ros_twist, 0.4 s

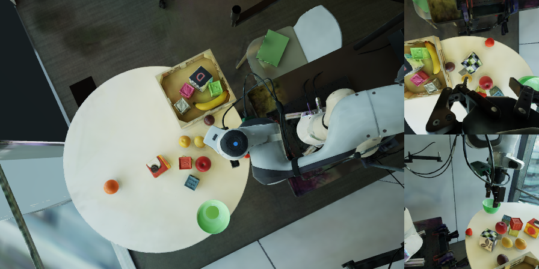R 428 -100 264, -6 5 -100, 14 99 4, 88. Camera 526 -136 1250, -2 -6 -100, -91 42 0

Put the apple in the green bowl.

twist: {linear: {x: 0.167, y: 0.033, z: -0.232}, angular: {x: -0.09, y: -0.10, z: -0.01}}
gripper: {position: 0.088}
